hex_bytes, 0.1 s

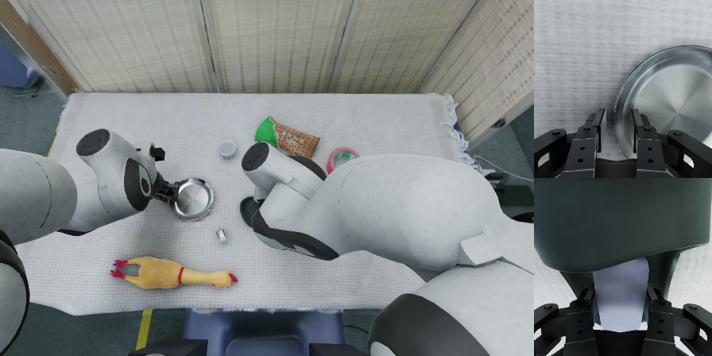R 135 791 244, 47 88 -7, 14 1 99, 37. L -282 805 288, 14 99 1, 99 -14 5, 23. Camera 832, 1 92 40, 100 -1 0

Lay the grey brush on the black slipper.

800800800800800800FFC800800800800800800BBF
